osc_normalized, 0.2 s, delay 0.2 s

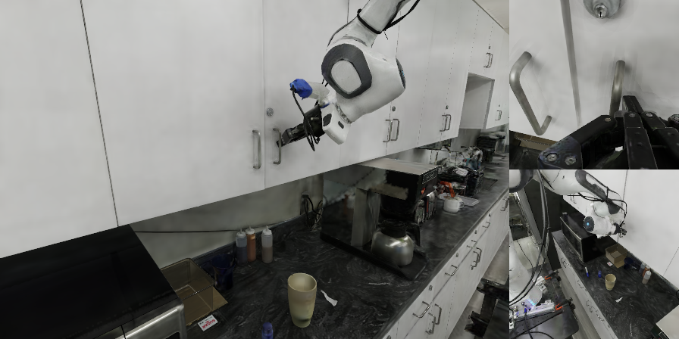R 684 -1 591, 86 18 -47, 20 -98 0, 0. Camera 147 513 685, 77 -59 -23, -61 -79 -2

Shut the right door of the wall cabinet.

[0.006, -0.061, 0.010, 0.004, 0.000, -0.001, 1.00]
